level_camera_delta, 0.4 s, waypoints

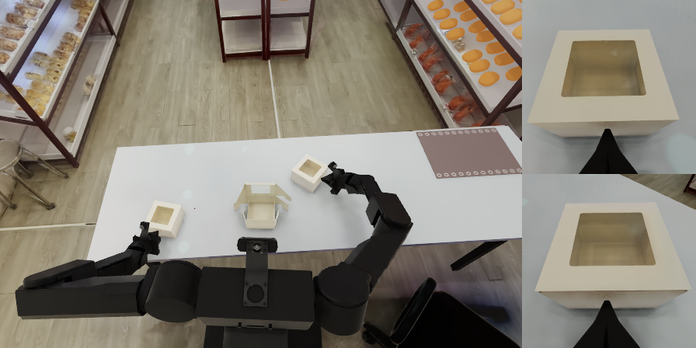R 260 1174 764, -65 57 50, 61 1 79, 0. L -443 1173 510, 17 57 81, 98 0 -20, 0. Camera 1240, -1 83 56, 100 2 0

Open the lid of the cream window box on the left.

R498492505502500501500 L501495506503501500500
